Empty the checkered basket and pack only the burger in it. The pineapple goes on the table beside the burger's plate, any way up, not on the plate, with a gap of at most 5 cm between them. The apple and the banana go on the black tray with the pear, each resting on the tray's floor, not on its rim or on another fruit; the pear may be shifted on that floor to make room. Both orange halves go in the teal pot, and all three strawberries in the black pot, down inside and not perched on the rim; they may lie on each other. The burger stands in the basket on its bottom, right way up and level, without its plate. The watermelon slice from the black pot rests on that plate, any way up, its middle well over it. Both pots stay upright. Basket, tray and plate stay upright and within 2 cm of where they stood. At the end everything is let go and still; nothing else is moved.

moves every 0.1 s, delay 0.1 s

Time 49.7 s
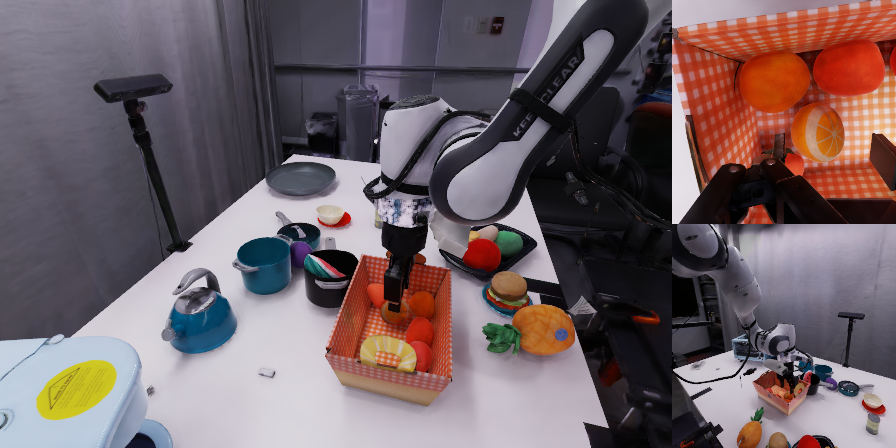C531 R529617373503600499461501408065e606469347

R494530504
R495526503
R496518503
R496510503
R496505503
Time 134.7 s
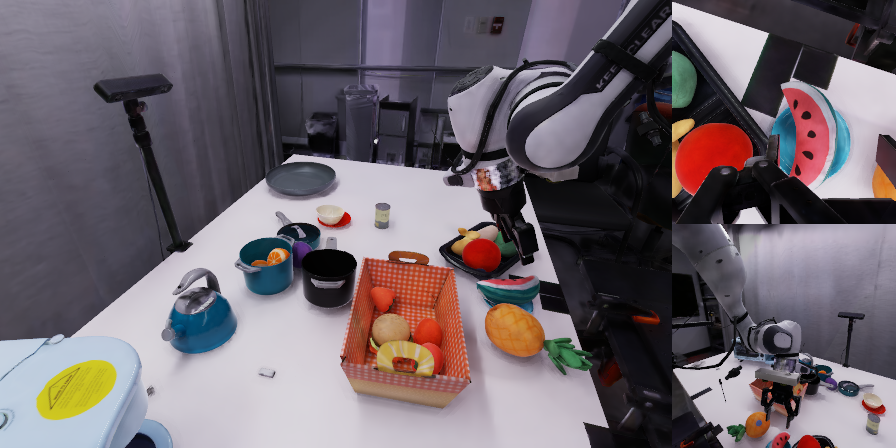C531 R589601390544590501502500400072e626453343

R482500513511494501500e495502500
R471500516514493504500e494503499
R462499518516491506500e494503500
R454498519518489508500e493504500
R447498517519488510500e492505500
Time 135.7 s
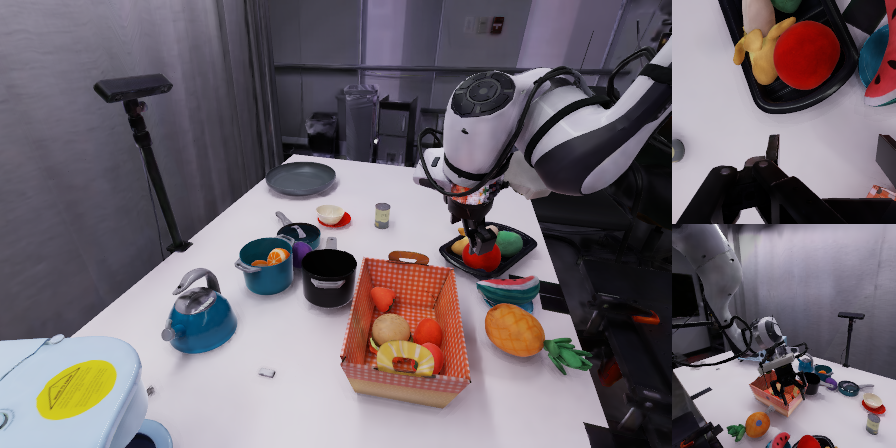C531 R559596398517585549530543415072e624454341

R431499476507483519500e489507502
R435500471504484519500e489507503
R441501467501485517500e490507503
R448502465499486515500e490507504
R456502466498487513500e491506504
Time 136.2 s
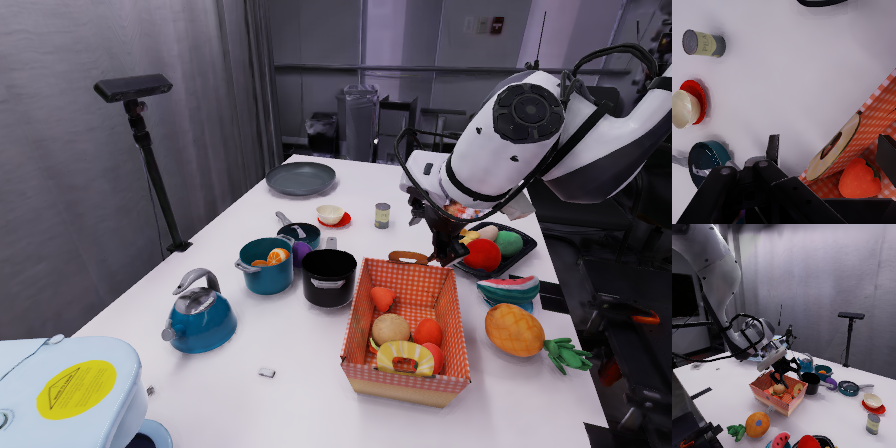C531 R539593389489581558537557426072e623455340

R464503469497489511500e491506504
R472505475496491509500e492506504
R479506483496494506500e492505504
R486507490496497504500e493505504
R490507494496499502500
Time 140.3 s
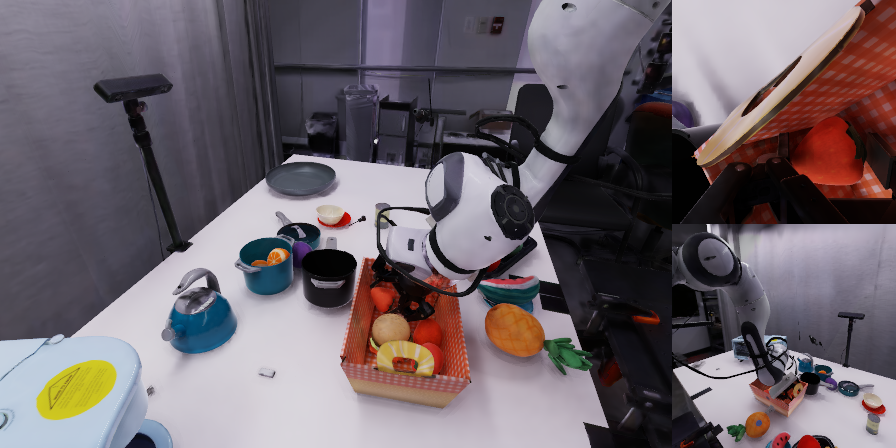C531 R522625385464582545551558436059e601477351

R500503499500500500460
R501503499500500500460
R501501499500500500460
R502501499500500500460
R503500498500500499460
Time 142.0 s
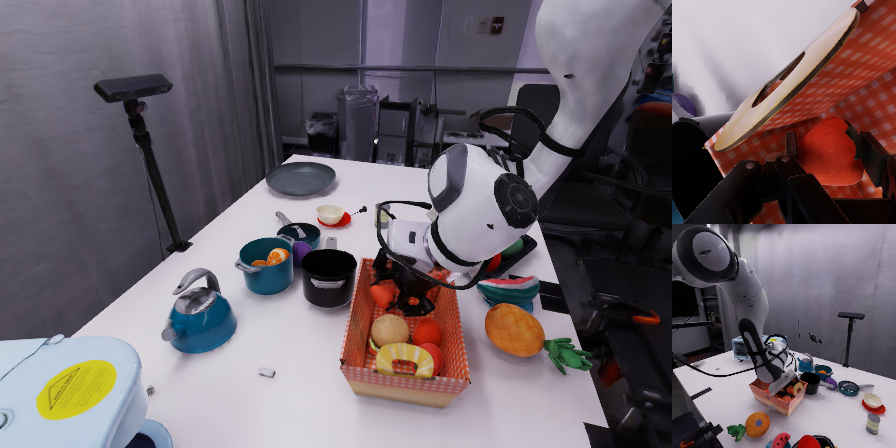C531 R523620382464583543552556436049e603474350

R504494502
R502498503
R500501503
R499503503
R498503502
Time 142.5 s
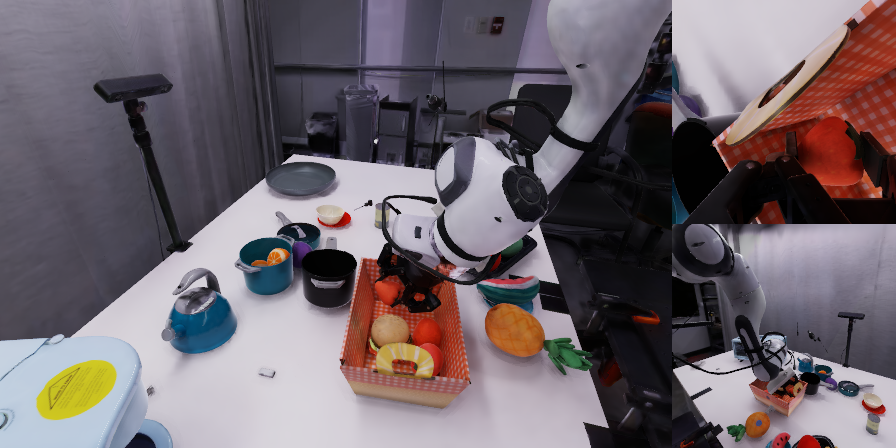C531 R524618383464582544552557436049e605471349

R498503501
R498503500
R498503500
R498503500
R498503500
R498503500
R498502500
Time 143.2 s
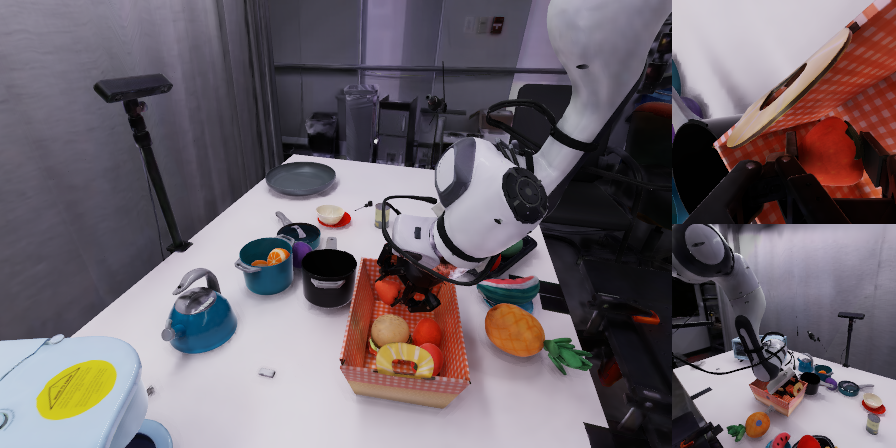C531 R525619383465582545552557436049e605471349

R497502500
R497501500
R496500500
R497500500
R498500500
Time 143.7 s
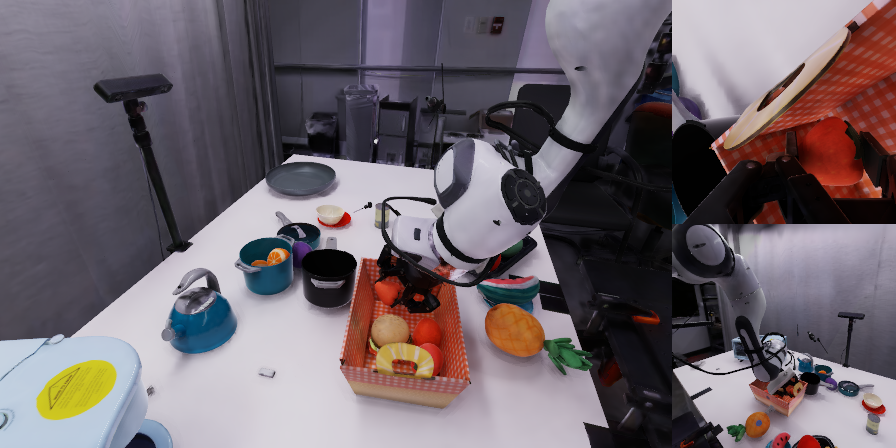C531 R524619383465582545552557436049e604472349

hold
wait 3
R504486496
R508471492
R512448488
R517428484
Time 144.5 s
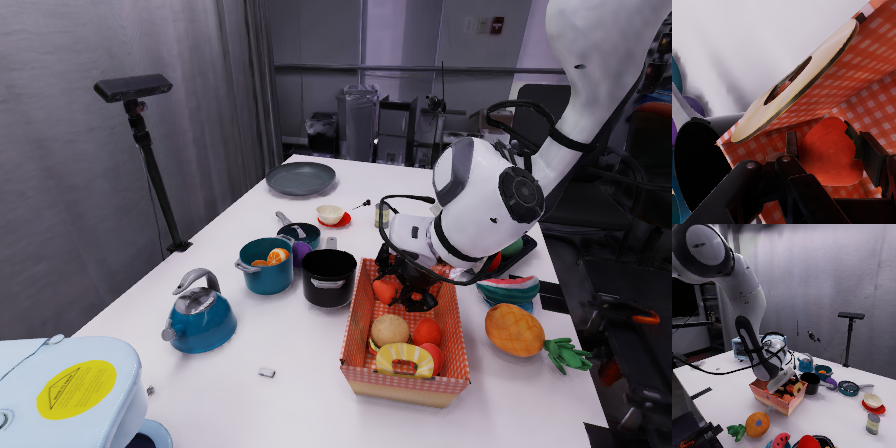C531 R523616383465582545551557436048e607469348

R514429488497503498490
R510437494494507495490
R502459502491512492490
R496478508488515490490
R490492511487517489490
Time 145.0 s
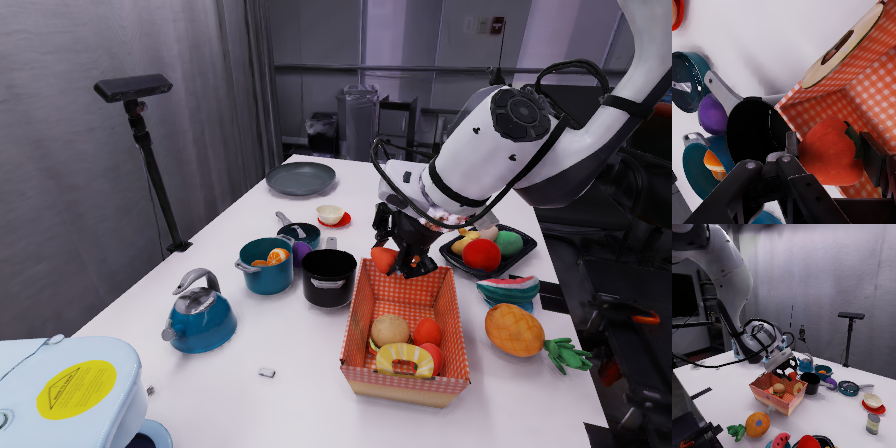C531 R521597381472586543545551427048e616460345

R483499514487518489490
R477502517487518489490
R473505518487518489490
R471507517486518489490
R470507517486519489490
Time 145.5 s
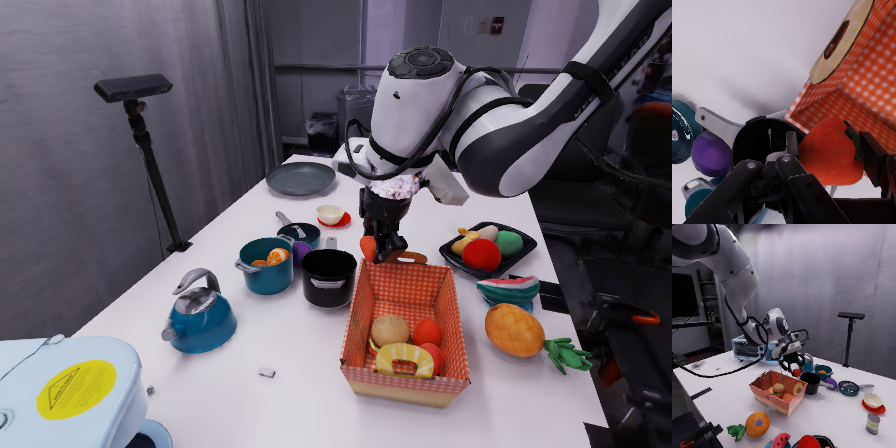C531 R516595385494595532529532410048e613464349

R465508519485519490490
R461508521485519490490
R459510522485520490490
R460513522485520490490
R465526519488516492490
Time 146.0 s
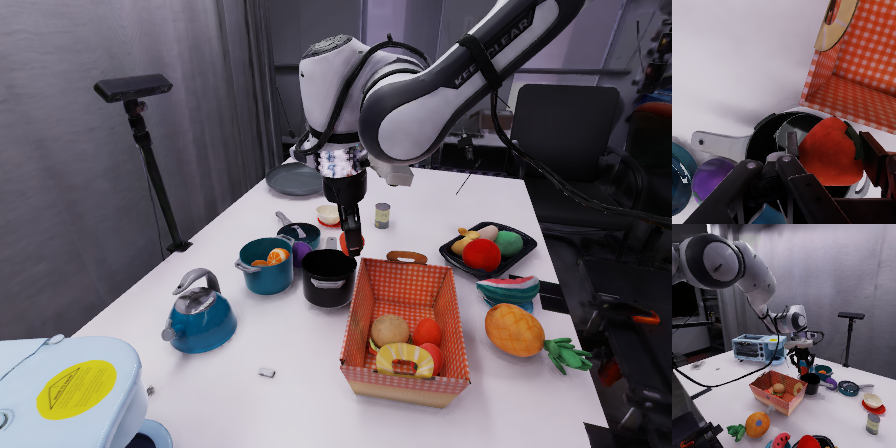C531 R507596391514598513506512401048e603478356

R470539517490512494490
R481545513493508496490
R490544510496504498490
R497536507498502499490
R501527506
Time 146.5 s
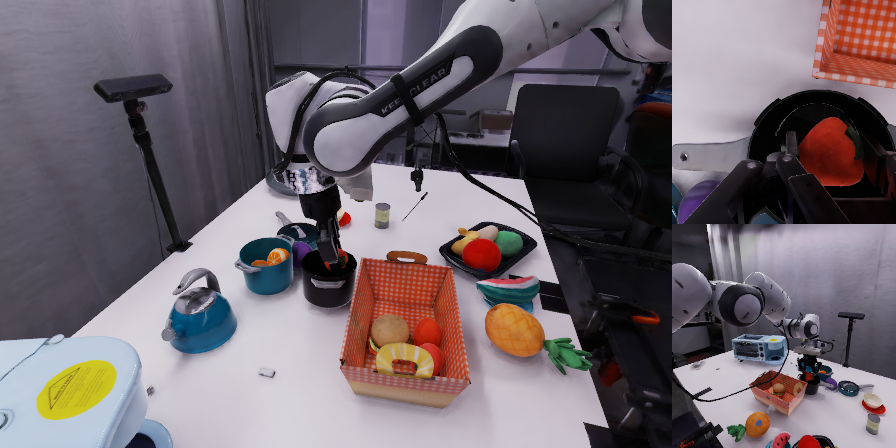C531 R501610394522598501494502400048e593499361

R502520506
R502518507
R501513508
R501508508
R500504507
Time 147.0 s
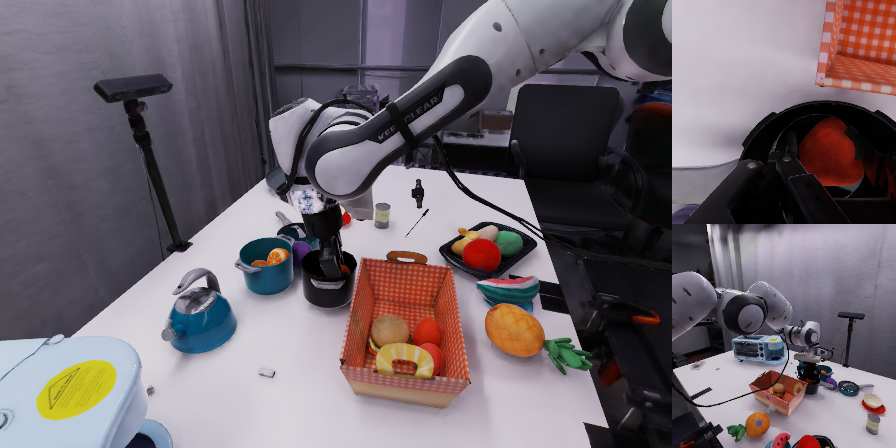C531 R503618394523597499493501400048e592504362

R500503507
R500504507501500502514
R500504507501500502511
R501504507501500502511
R503504506501500502506
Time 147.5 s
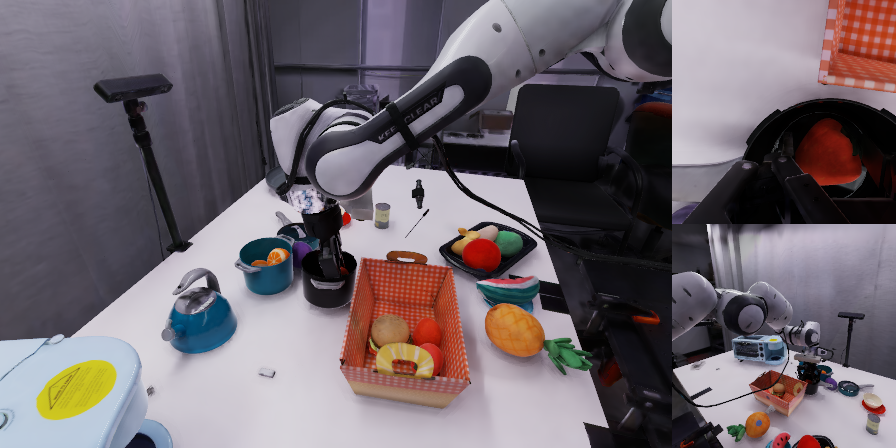C531 R502619394522598499493501400059e592504363

R503494503
R503484500
R500466499
R497449499
R496434500501500499510
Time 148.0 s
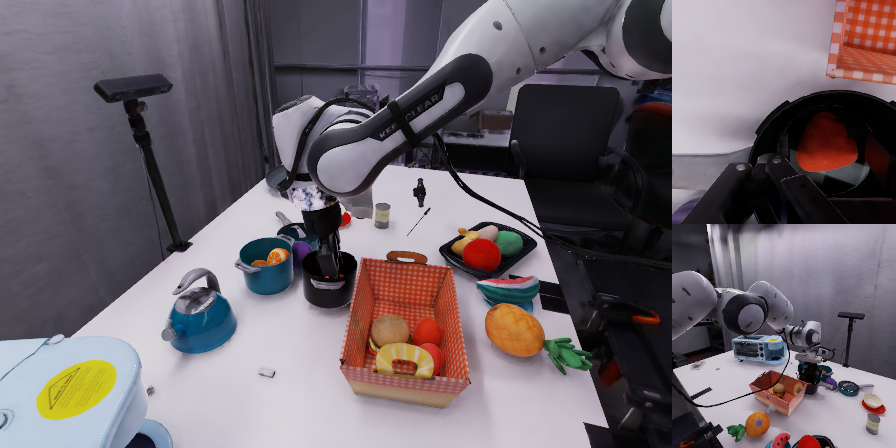C531 R500615395519598500493501400059e593502363

R499426501501500497510
R502443501500500497508
R504464500
R505483499
R506493499
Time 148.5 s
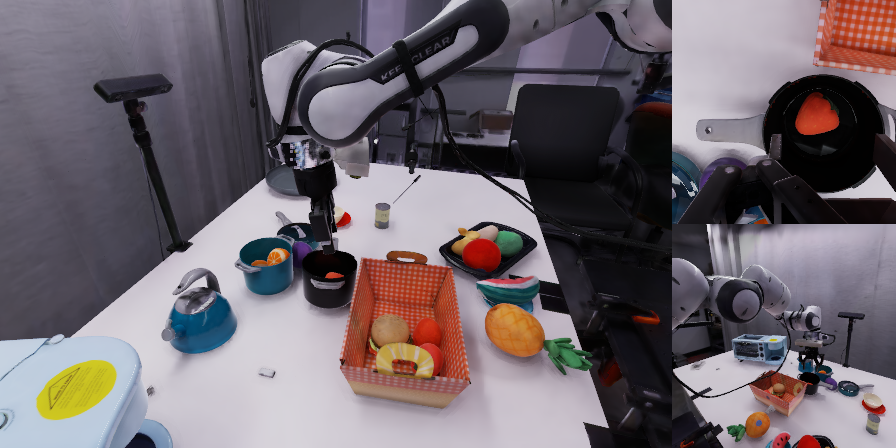C531 R498598396519598501493502400069e595495362

R506495499
R505495498
R503495499
R501494499
R500495500
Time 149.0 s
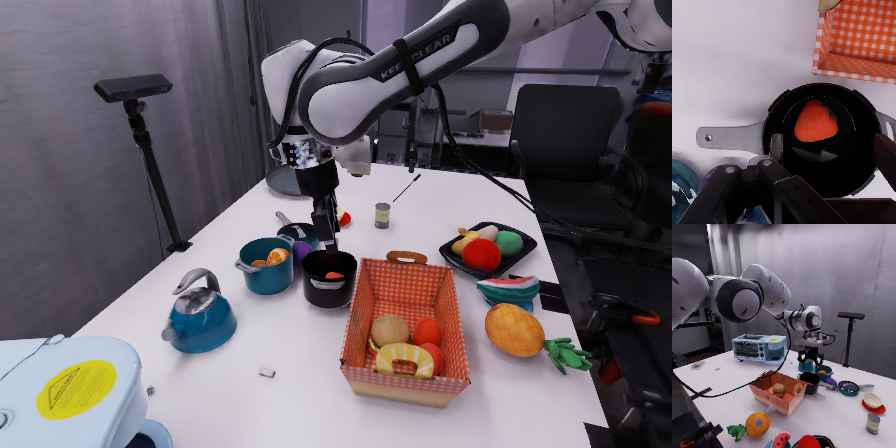C531 R500598395521598500493502400068e595495362

R499496500
R499498500
hold
hold
hold
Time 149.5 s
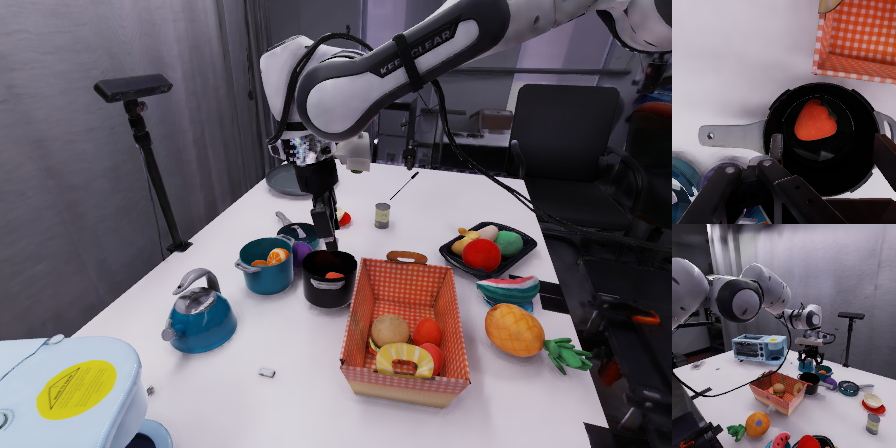C531 R500597395521598500493501400068e595495362

hold
R501500497e501497499
R503500492498499501500e503492498
R507500484496498501500e506484496
R512499476493497502500e510474494
R519498469492497503500e515463490
R527496465491497505500e520453487
R536495465491498506500e526444484
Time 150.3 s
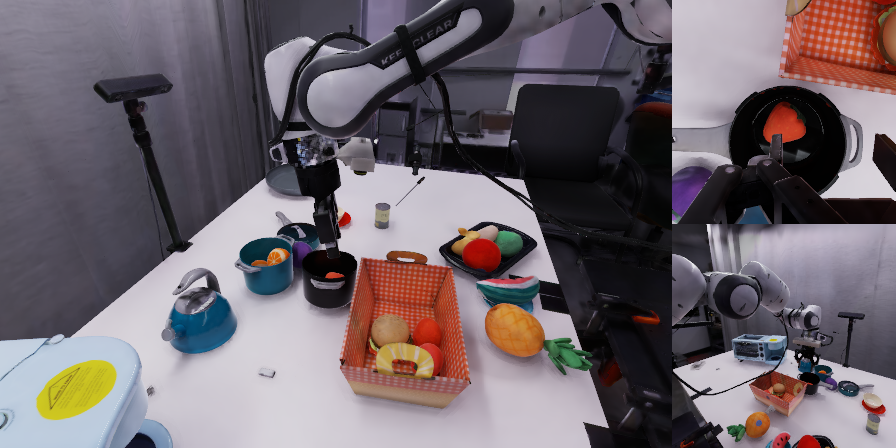C531 R501597386519598488496489401068e597490360

R545494466491500506500e532439481
R554493468492502507500e537437479
R560493471493504507500e541436477
R566493475494506508500e545438475
R569493479495508508500e547441474
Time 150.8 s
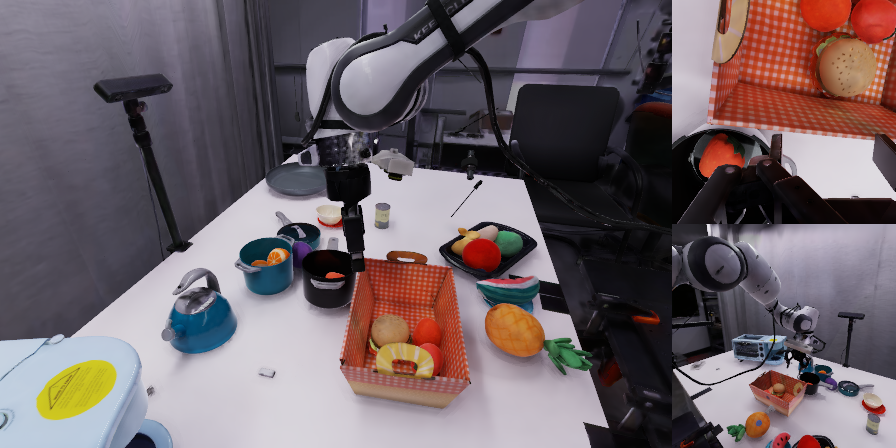C531 R513596372511596472496473404068e605474356

R570494483496510508500e549445474
R569494486498511508500e548451474
R564495489500511507500e546457476
R558496492501510506500e542464478
R548496494502508505500e536471481
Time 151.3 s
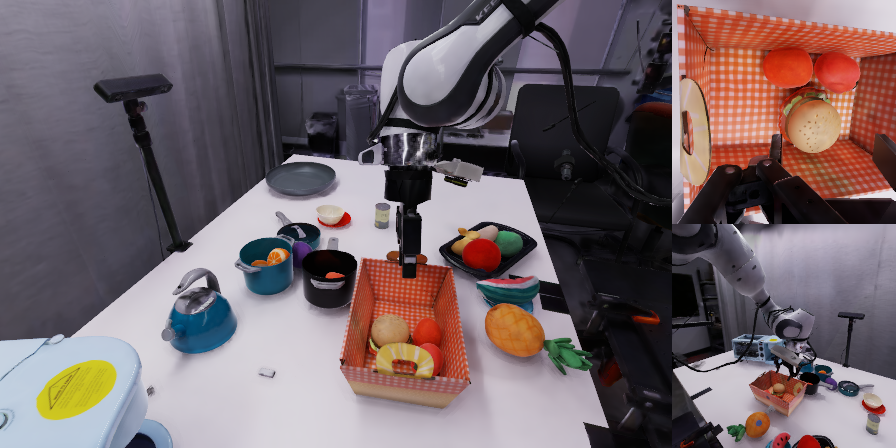C531 R533595366499593464487464408068e617461350

R535497497503506504500e527479485
R523497499503504503500e519486488
R513498501504502503500
R508499502504501503500
R505499503504501502500
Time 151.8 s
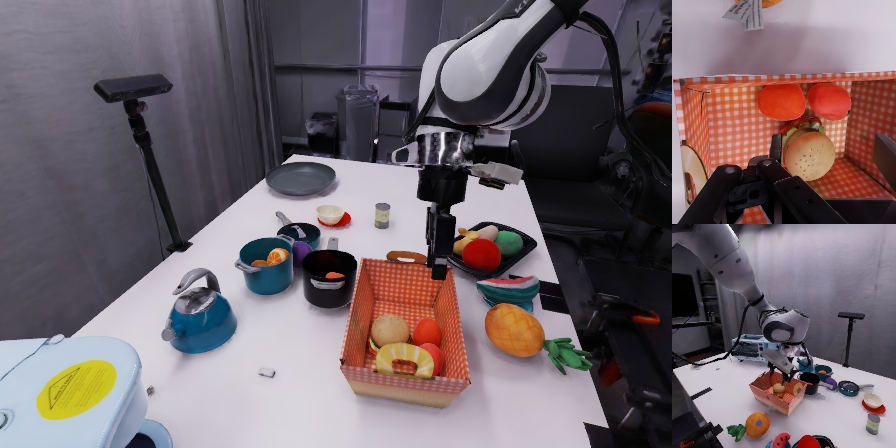C531 R541594365496593464484463408068e623456347

R505500503503501502500
R504499504503501502500
R504499503503501501500
R504499501
R502499500
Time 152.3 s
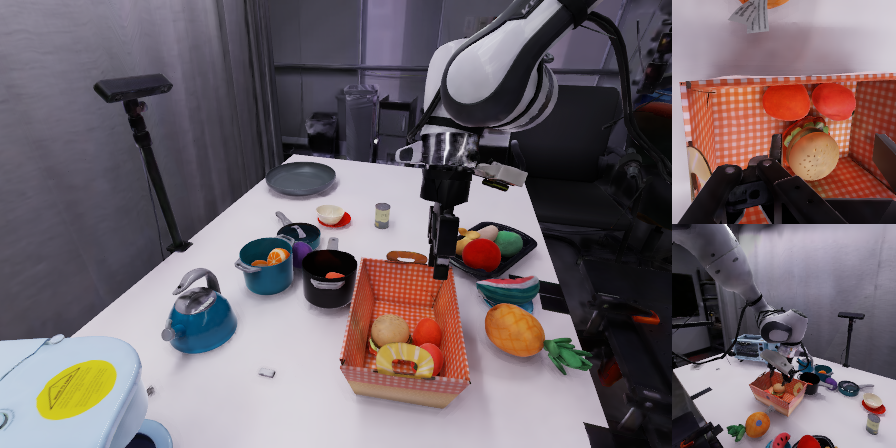C531 R542594366494594466484466408068e624455346

hold
hold
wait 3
R497512501
R495523502
R495538502
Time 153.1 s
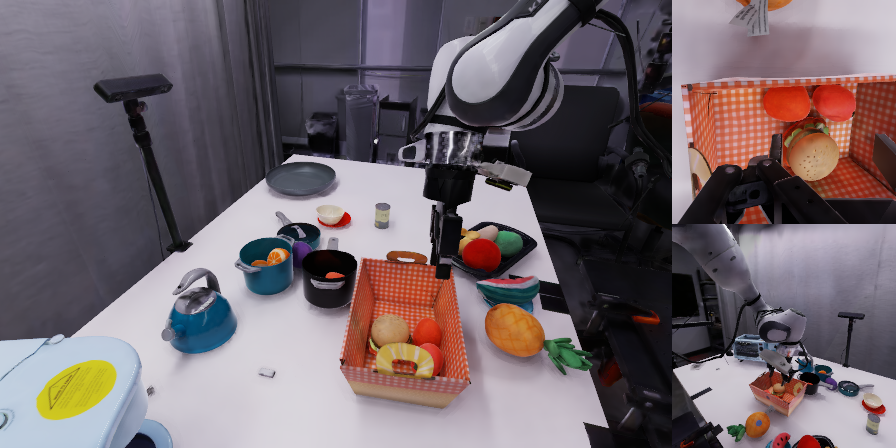C531 R542595366494594467484466407068e624455346

R495550501
R494550499
R492552497
R490551495
R488544495
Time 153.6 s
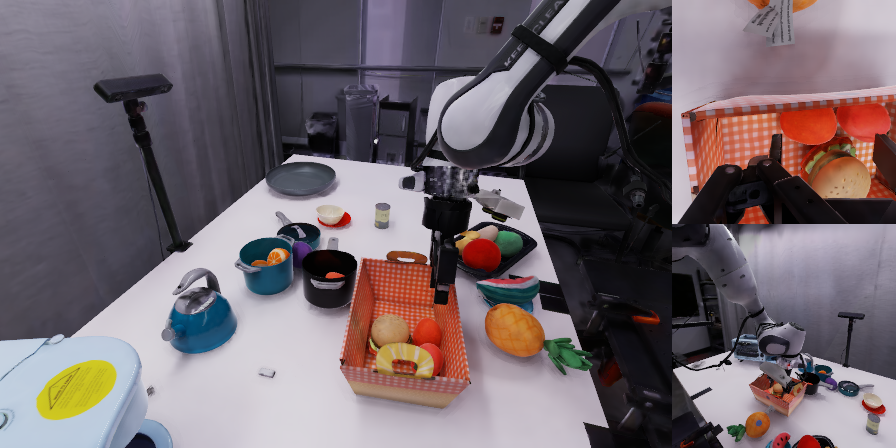C531 R544610365495595468482468407068e616461349

R487541493498499502500
R487538491498499502500
R488533491498499502500
R489530491498499502500
R490522494498499502500
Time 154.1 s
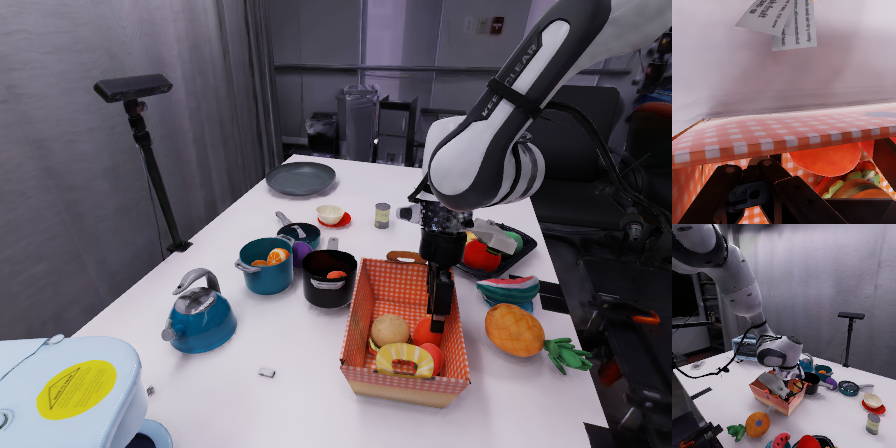C531 R544622362495595468482468407068e610467351

R491515497497499502500
R491509499497499502500
R490506500497499502500
R490506499
R491506498
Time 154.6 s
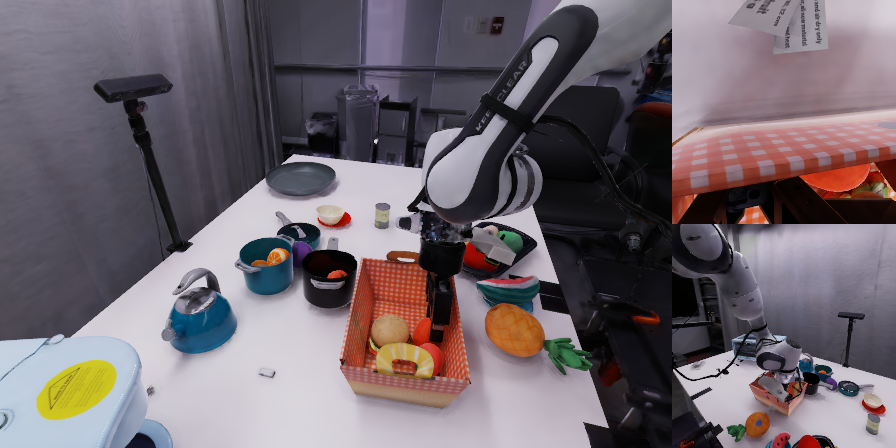C531 R543625362495595468483468407068e608469352

R493506498498500501460
R495505499498500500460
R495503499498500501460
R496502499498500500460
R498501500499500500460
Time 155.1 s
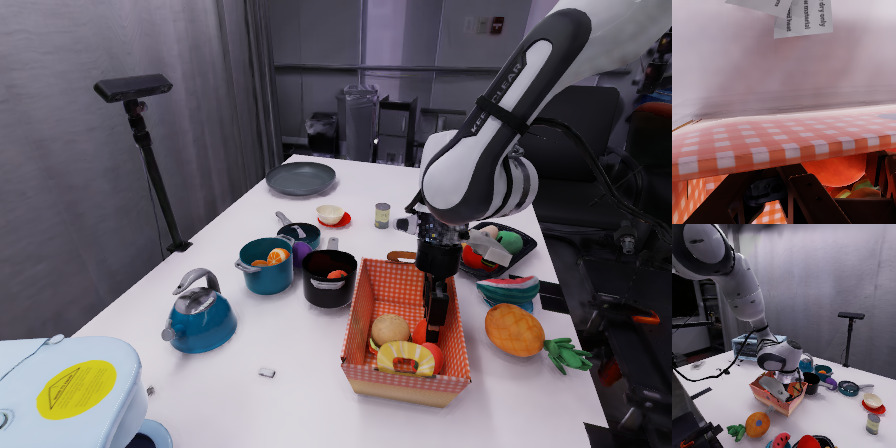C531 R542626362494594467483467407047e607470353

R499500499499500500460
R500493501499500500460
R501487502
R499481505
R497476506
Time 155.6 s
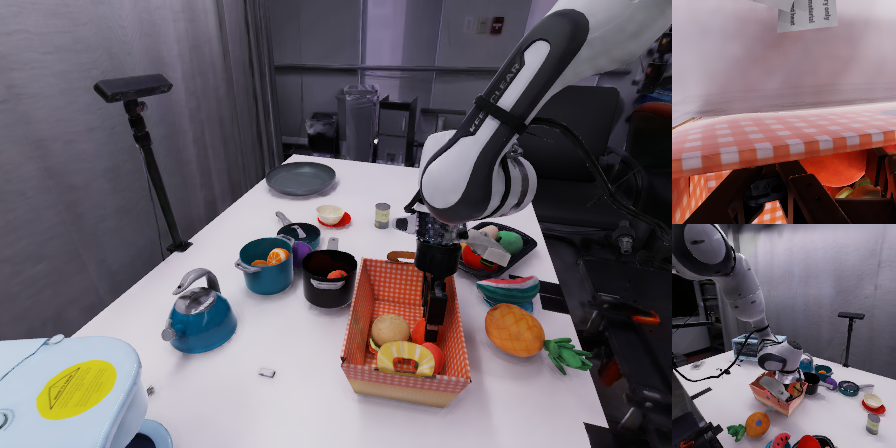C531 R541625362493594467483467407047e607470353

R499478505
R502482503
R505488501
R507491499
R506493500
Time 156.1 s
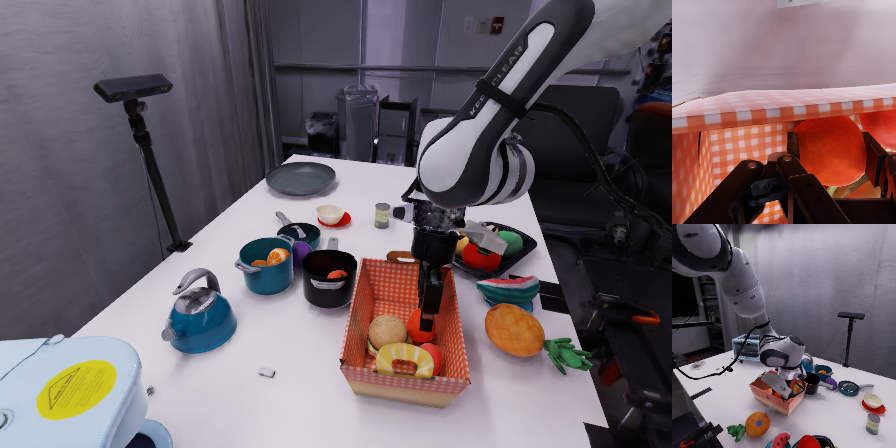C531 R540620364492594466484465408047e609468352

R505495500
R504497499
R503499499
R503501498
R503501498
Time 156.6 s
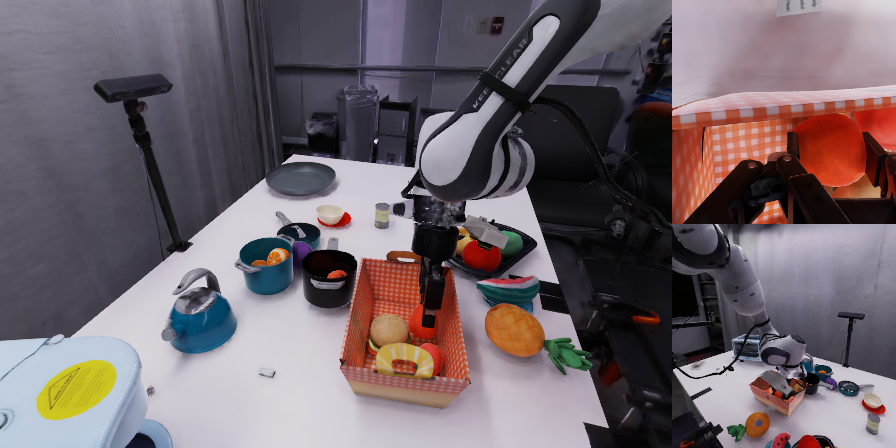C531 R540619364494594466483465408047e610467352

R502501499
hold
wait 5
R501488502
R503475504
R504454506
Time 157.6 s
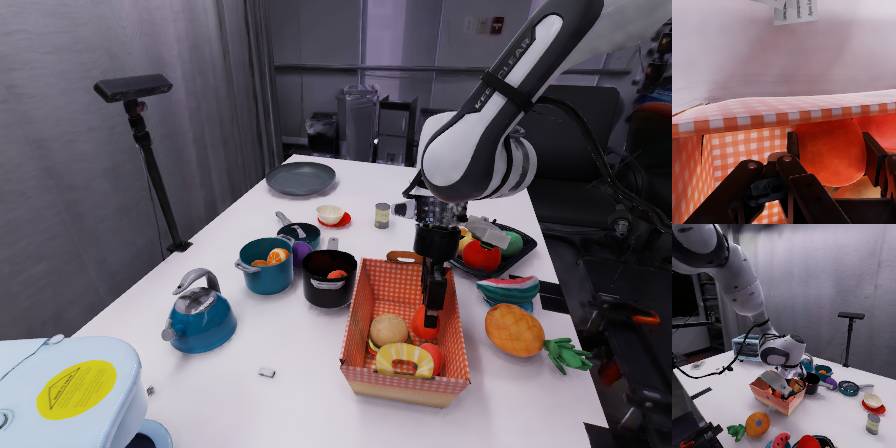C531 R541618364494594466483466408047e611466351

R504437507
R492434513503500501490
R481438518506500501490
R470460520509500502490
R462481520511500501490
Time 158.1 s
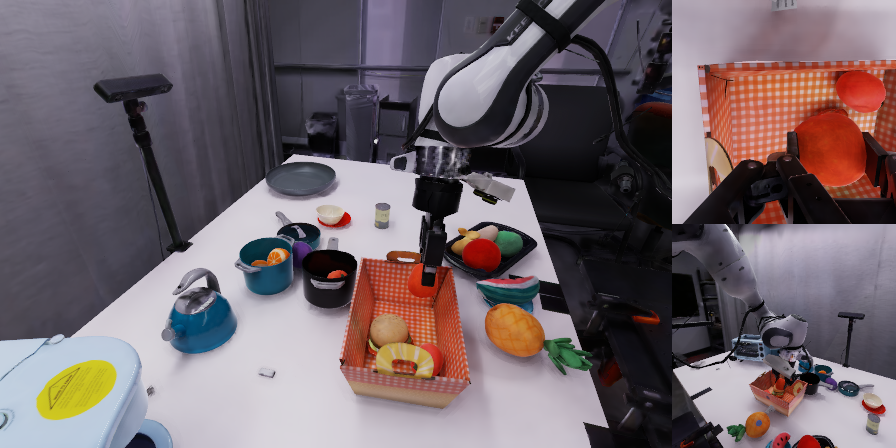C531 R538598370492596472483471406047e620458347

R456497521512500501490
R464506517509500501490
R459511520510500502490
R455513525512500502490
R449513529514500503490
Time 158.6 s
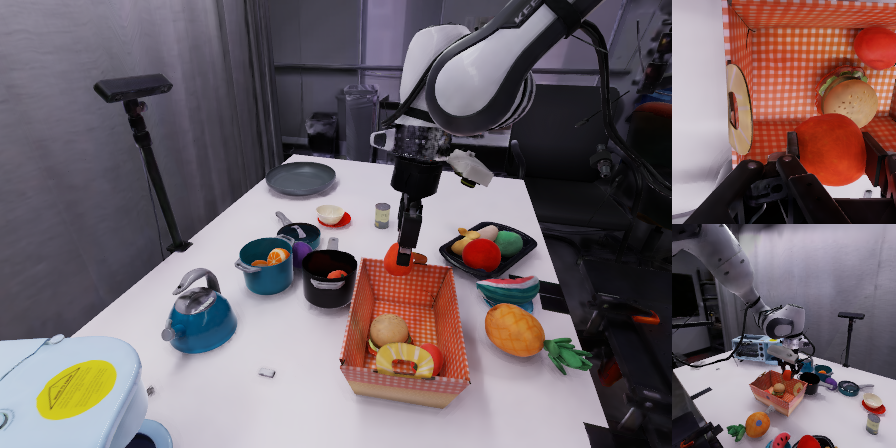C531 R527593376490598485483484403047e619458345

R458512522510500502490
R457513522510500502490
R454514525512500502490
R450513528513500503490
R446517529514500503490
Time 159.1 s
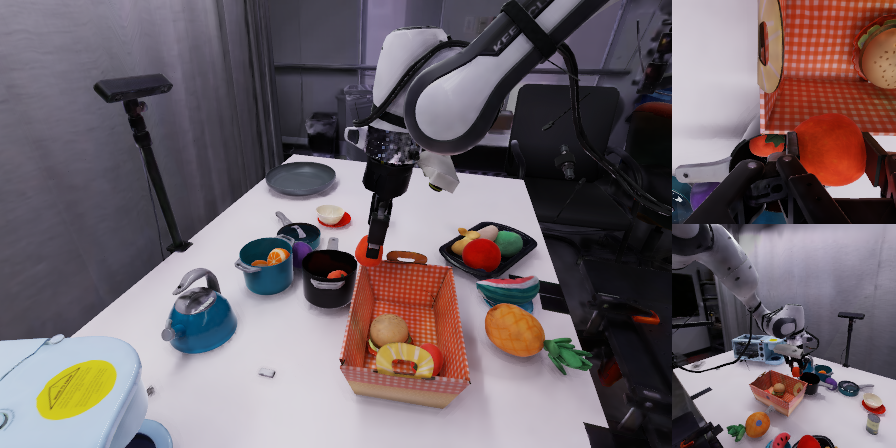C531 R515593383488599500483498401047e612463343

R445520529515500503490
R444523530515500503490
R450534527512500502490
R456544524509499501490
R467542519506499501490
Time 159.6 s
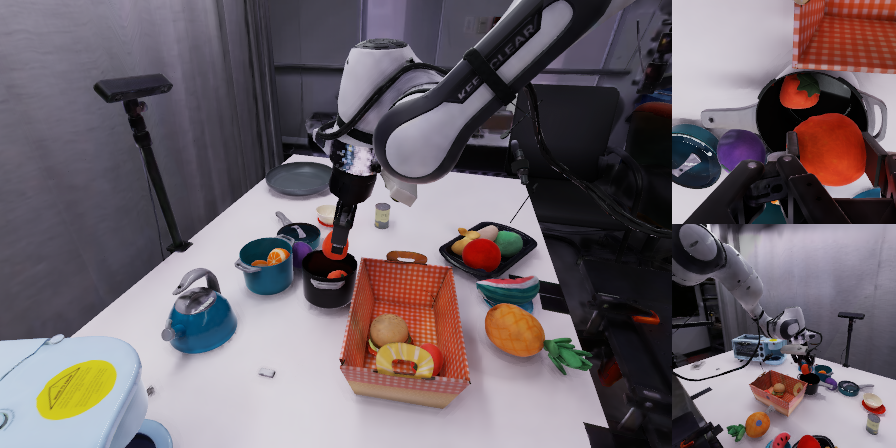C531 R499597392485597517482514403047e601473341

R474541516504499500490
R479538513
R481534511
R482533510
R486527509
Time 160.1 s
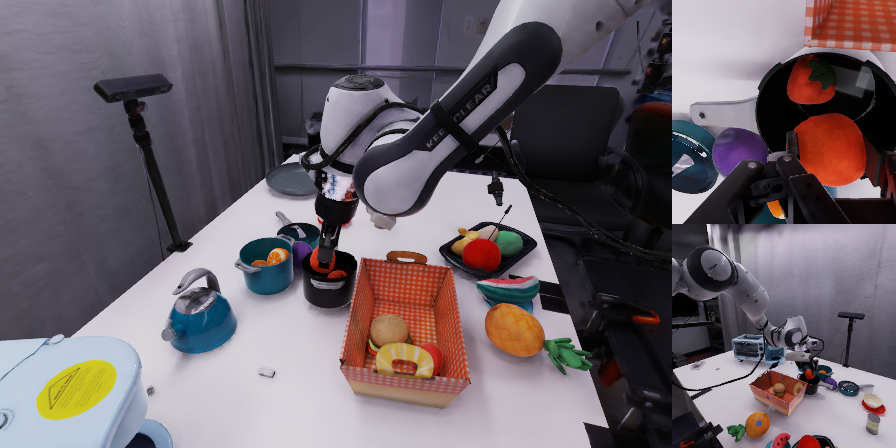C531 R494608395485597520483517403047e595482342

R489521508
R491517507
R492514506
R492513505500500501514
R493513505500500501514
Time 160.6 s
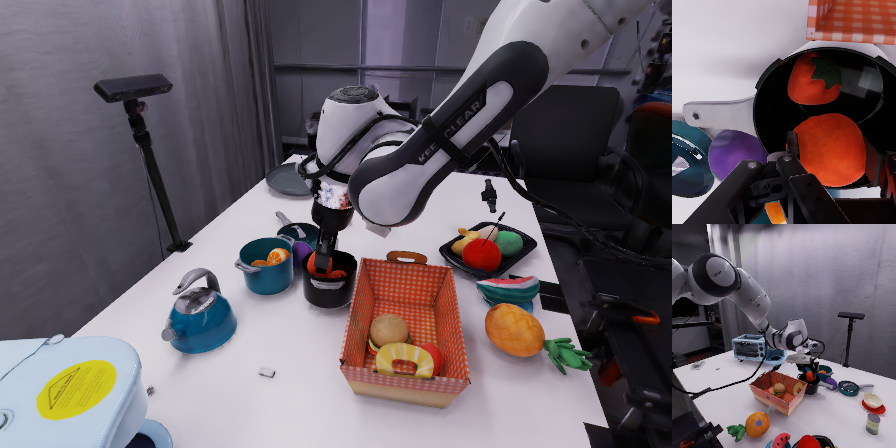C531 R493610396485597521483518403047e593485342

R494514505500500501514
R495514504499500501509
R499504501
R503492497
R506477493
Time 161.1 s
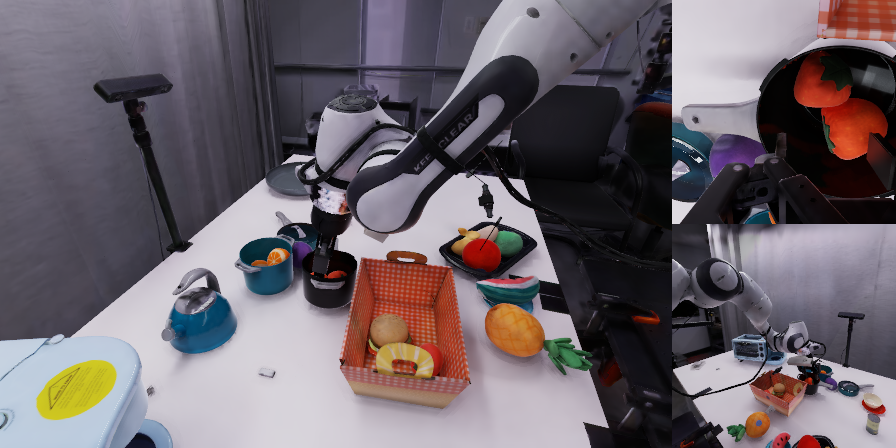C531 R493613398485596522482519403061e592487343

R509465490
R509454490499499500507
R512447490498499498507
R516459489498499497506
R518473490499499496500
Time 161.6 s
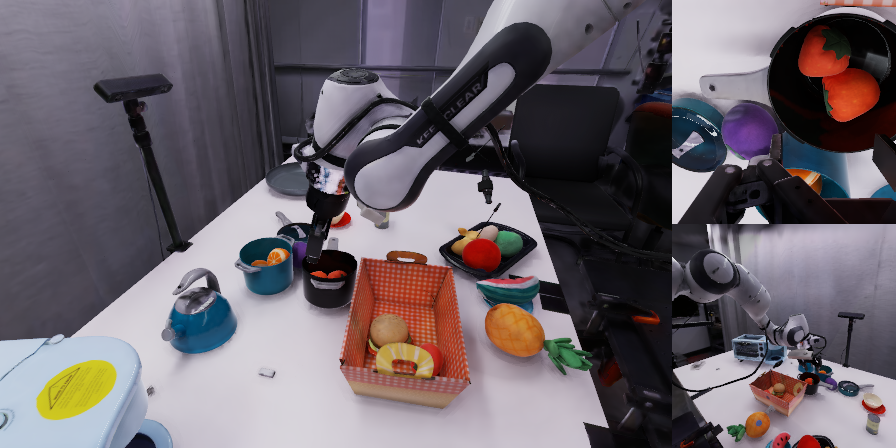C531 R489600398481596521481518403068e595482342

R520488491499499496500
R520497492499499495500
R518499492499499496500
R517497493499499496500
R513495493500499497500
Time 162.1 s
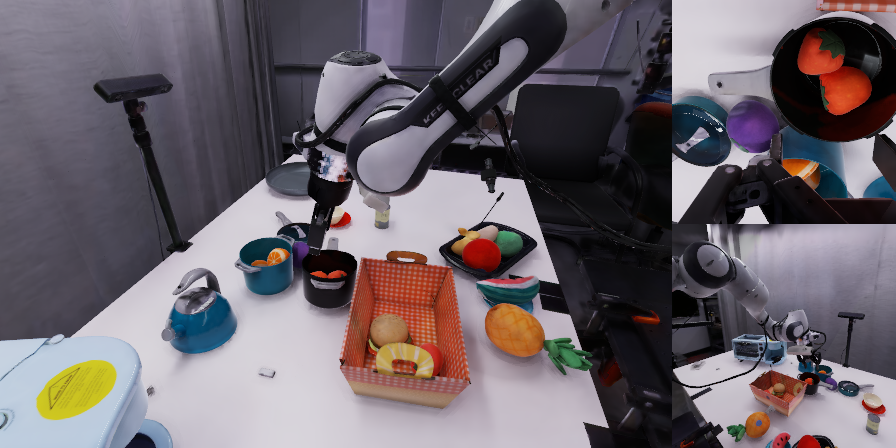C531 R492598397483596521481518403068e597479342

R510494495
R506495497
R503497499
hold
R499502502
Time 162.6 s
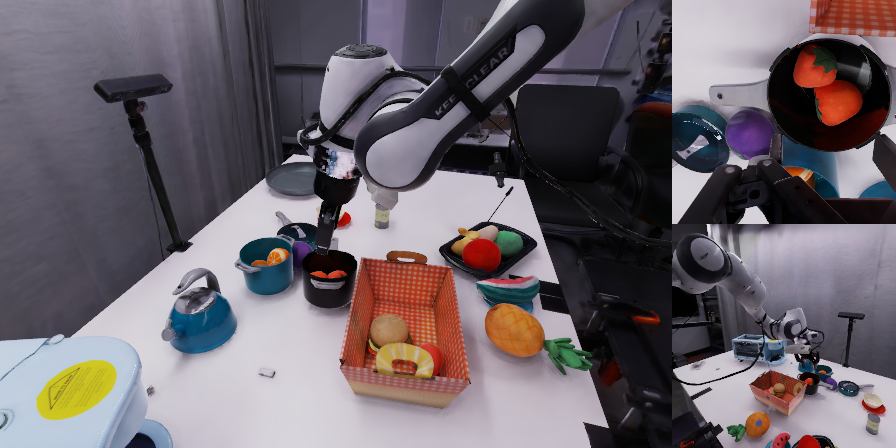C531 R495596395484597521482518403068e599476340

R497502501
R497502501
R497502501
R497502501
R497502501
R497502501
R497502501
R500502496499500500500e500500501
R511502481496501499500e507491500
R528501458492502497500e518478498
R549498433488503495500e532463495
R570492413486503493500e547450493
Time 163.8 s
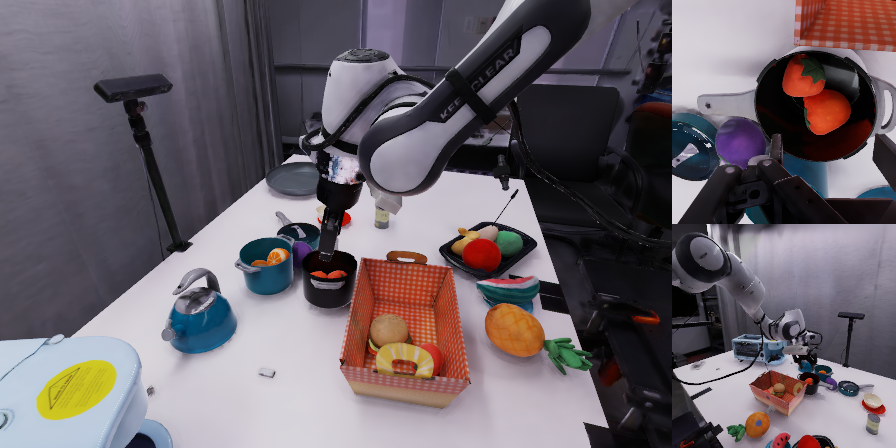C531 R499599387487598516483514402068e601473339

R587484403486503492500e559441491
R572482429490503494500e551452493
R578480433492502494500e556453493
R581482440494502493500e556458493
R580486445495502493500e554463493
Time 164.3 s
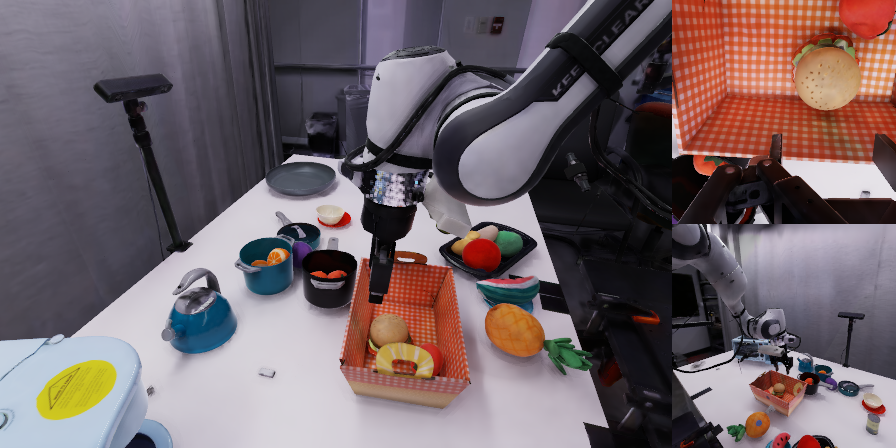C531 R521597357496600503484502401068e614460336

R566487458497502495500e546470494
R544488477498502498500e534479496
R526489492
R513491500500503500500
R507493502500503501500
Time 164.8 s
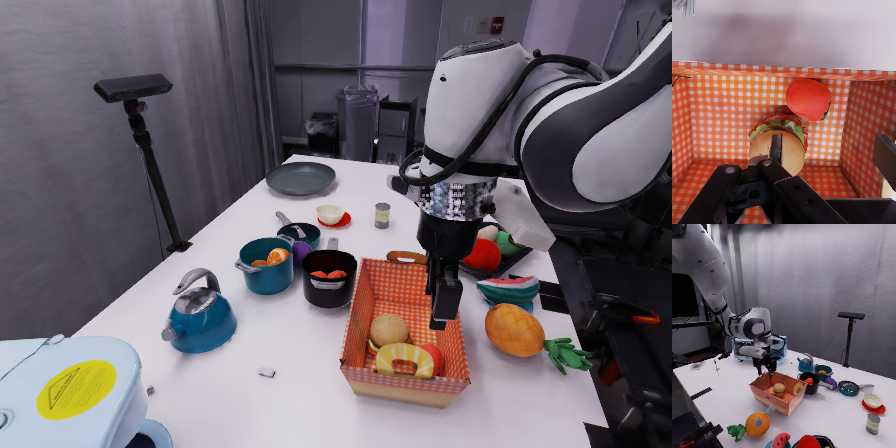C531 R536596346501600500485500401068e623453334

R504494501500503501500
R504494501500503501500
R503494500
R502495499
R501497499
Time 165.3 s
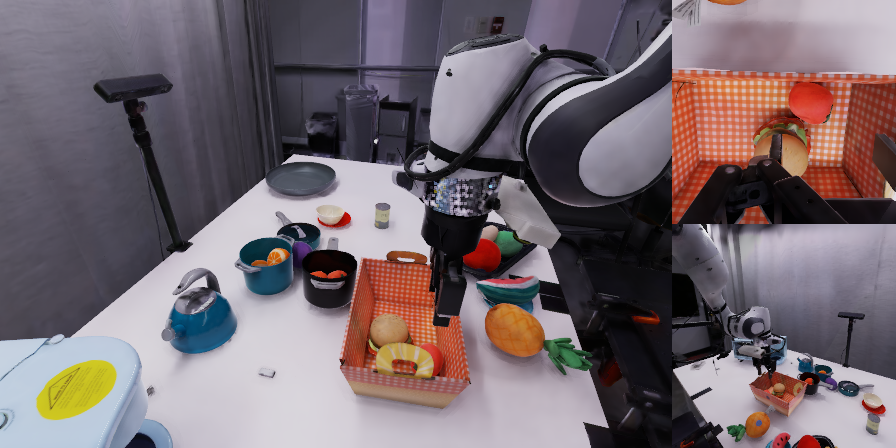C531 R537594347500600500483500402068e625453334

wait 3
R498501500
R498501500
R498501500
R498501500
R498501500
R498501500
R498501500
R496512501
R495523501
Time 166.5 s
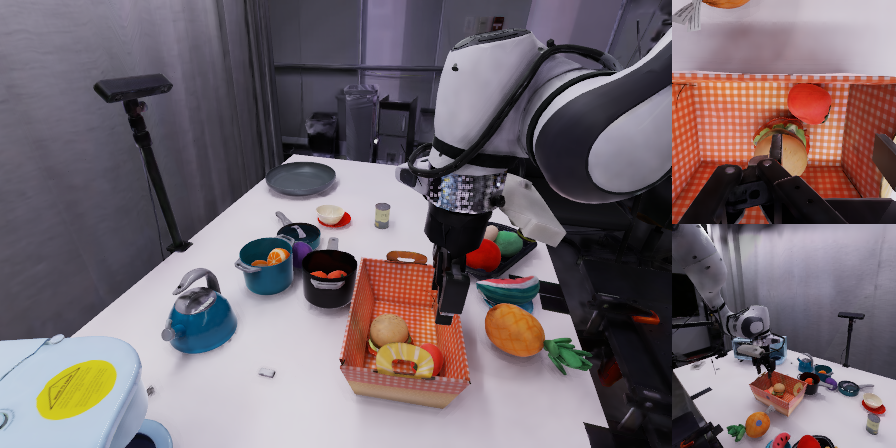C531 R538594346500600500482500402068e625453334

R495538501
R496549501
R496548501
R496549501
R494549502
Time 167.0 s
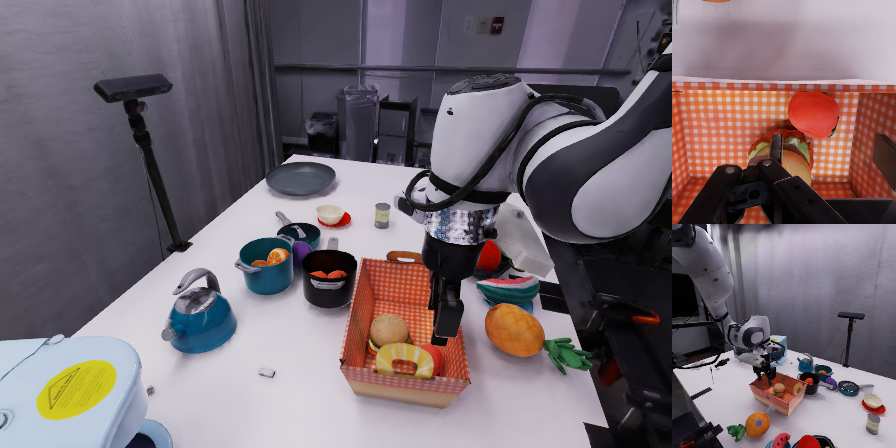C531 R538608346500600500482500402068e617458335

R493542502
R493540502
R493538502
R494533502
R494529502
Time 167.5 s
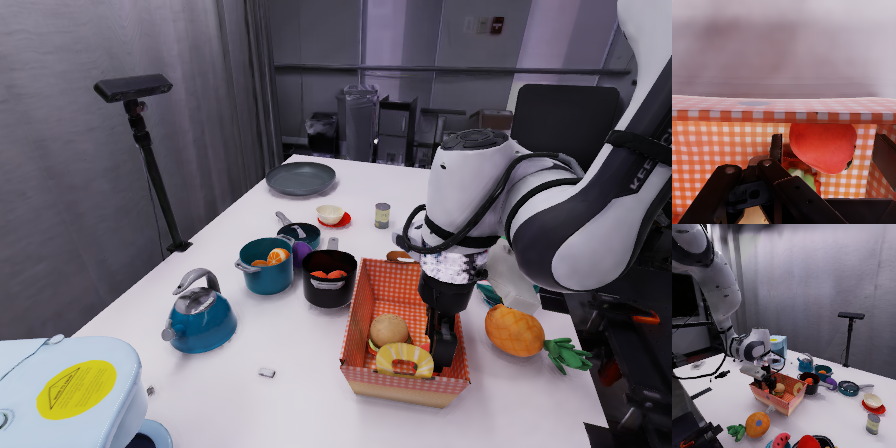C531 R539621346500600500482500402068e608465337

R495521502
R495513502
R495508502
R495505502
R495504502
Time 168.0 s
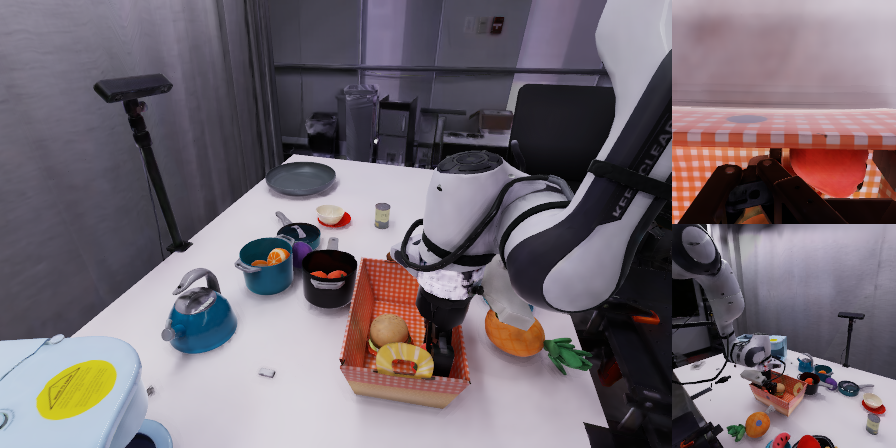C531 R538625346500600500482500402068e605468337

R495505502
R496505502500500500460
R497504502500500499460
R498503501500500499460
R499501501500500499460
R501499500500500499460
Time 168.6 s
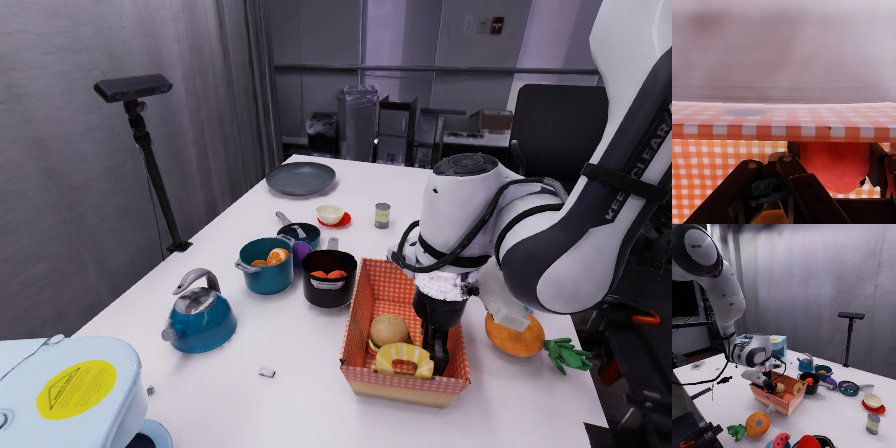C531 R537626347500600500482500402044e604469337

R502498500500500499460
R503492498500500499460
R503485496500500499460
R501479494
R498474493
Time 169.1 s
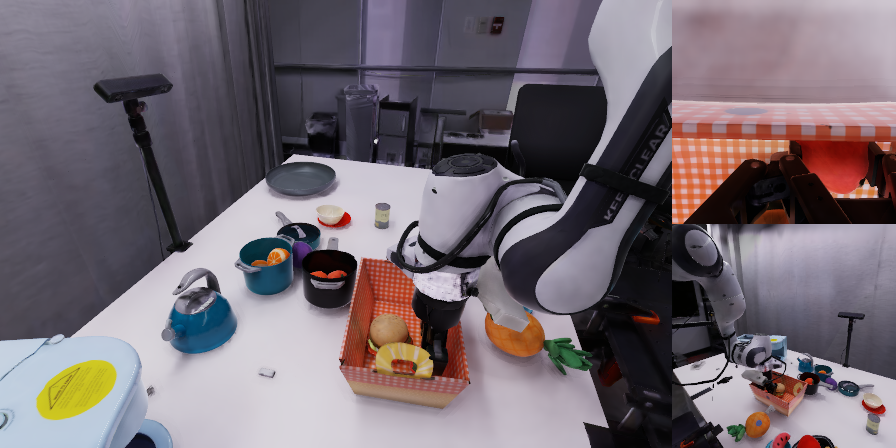C531 R537626347499600500482500402044e604469337

R500476493
R503480494
R506486496
R508490496
R508491496
